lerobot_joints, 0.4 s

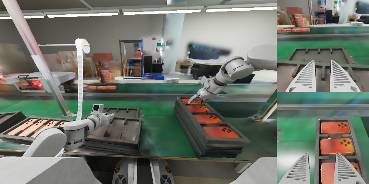R joints 30 -88 -109 -110 133 -57 -47, 300 -405 283, 48 -2 -88, -5 -100 0, 86. L joints 109 31 -12 -147 -56 56 32, 265 256 204, 86 -5 -50, -6 -100 -1, 50. Base. Camera -239 26 654, 89 1 -45, 0 -100 -1
{"right_j1.pos": 29.7, "right_j2.pos": -88.4, "right_j3.pos": -109.5, "right_j4.pos": -109.7, "right_j5.pos": 132.6, "right_j6.pos": -56.6, "right_j7.pos": -47.4, "right_grip.pos": 72, "left_j1.pos": 109.3, "left_j2.pos": 31.5, "left_j3.pos": -11.8, "left_j4.pos": -147.3, "left_j5.pos": -55.8, "left_j6.pos": 56.4, "left_j7.pos": 31.8, "left_grip.pos": 42, "forward.pos": 0.0, "left.pos": 0.0, "turn_left.pos": 0.0}

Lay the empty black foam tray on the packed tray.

{"right_j1.pos": 29.7, "right_j2.pos": -88.4, "right_j3.pos": -109.5, "right_j4.pos": -109.7, "right_j5.pos": 132.6, "right_j6.pos": -56.6, "right_j7.pos": -47.4, "right_grip.pos": 73, "left_j1.pos": 114.1, "left_j2.pos": 29.8, "left_j3.pos": -9.4, "left_j4.pos": -151.1, "left_j5.pos": -50.3, "left_j6.pos": 50.1, "left_j7.pos": 33.9, "left_grip.pos": 41, "forward.pos": -0.1, "left.pos": 0.0, "turn_left.pos": 0.0}
